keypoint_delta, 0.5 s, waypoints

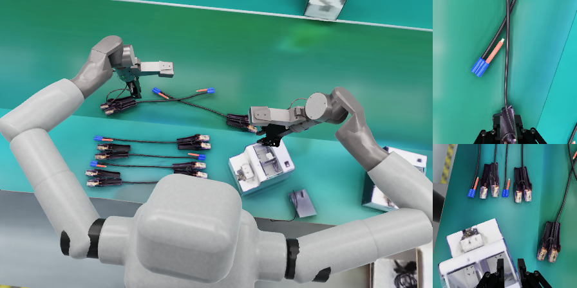R 145 1000 343, -50 86 -1, -2 -1 100, 17. L -260 1141 554, 3 100 0, 12 0 -99, 18. Camera 1217, 1 95 31, 100 -1 0

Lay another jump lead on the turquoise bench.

R500500500500500495500500504 L501563500501501496500500505
